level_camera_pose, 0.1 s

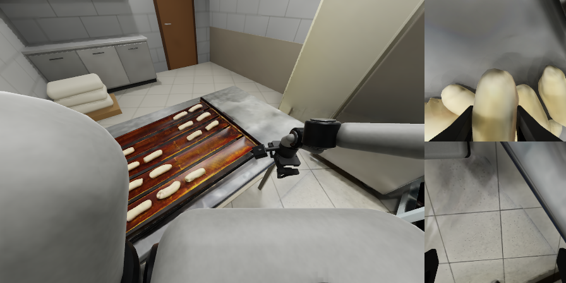R 250 446 297, 2 100 3, 1 -3 100, 89. L -488 495 -71, -18 98 2, 1 2 -100, 31. Base. Camera 568, 0 72 69, 100 0 0
R563611324502600503501497600089 L378624232482598502501502400031 B500500500

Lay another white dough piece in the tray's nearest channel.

L379619229482598500503501400030
